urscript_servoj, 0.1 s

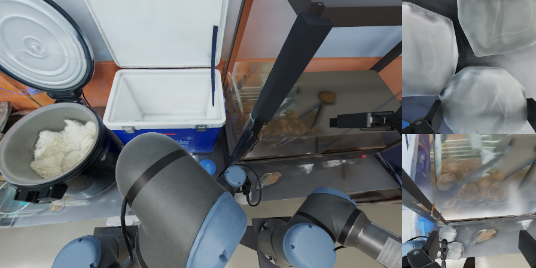R joints -52 -34 -113 -99 74 36, 261 -365 613, 49 2 -87, -3 -100 -4, 88. L joints -139 -132 -123 -15 90 43, 220 -148 28, 0 0 -100, -100 5 0, 88. Camera 71 -1 942, 47 -5 -88, -5 -100 3
servoj([-0.9015, -0.5858, -1.9746, -1.7244, 1.2833, 0.6304]) # right
rq_move(0) # right
servoj([-2.4228, -2.2994, -2.1417, -0.2684, 1.5704, 0.7513]) # left
rq_move(0) # left

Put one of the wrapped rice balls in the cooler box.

servoj([-2.4225, -2.3187, -2.1387, -0.2516, 1.5709, 0.7516]) # left
